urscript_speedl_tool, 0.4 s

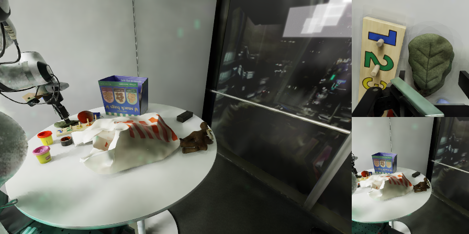R -596 392 723, 12 99 9, -77 3 63, 74. Camera 426, 2 43 90, 100 -4 0

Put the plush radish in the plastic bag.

speedl(in_tool([-0.001, 0.001, -0.001, 0.00, 0.00, -0.01]), a=5)
rq_move(39)
